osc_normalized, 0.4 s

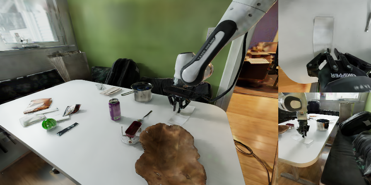R 578 -4 22, 0 3 -100, 98 18 1, 27. Camera 245 564 447, 70 -56 -43, -63 -77 -3

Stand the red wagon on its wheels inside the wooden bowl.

[-0.004, -0.003, 0.007, 0.003, -0.010, 0.003, 0.00]
